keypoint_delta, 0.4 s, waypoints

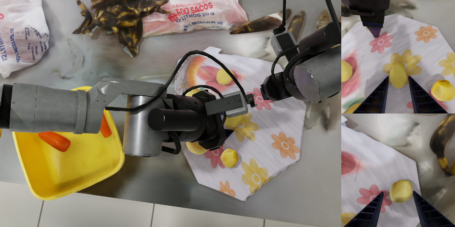R 252 806 262, -8 96 26, 95 0 31, 59. L 132 796 177, 66 74 14, 22 0 -98, 40. Camera 838, 0 97 24, 100 0 0

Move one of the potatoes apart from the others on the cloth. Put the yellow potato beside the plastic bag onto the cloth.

R518423433480491503481494525 L439427495501499497499499505
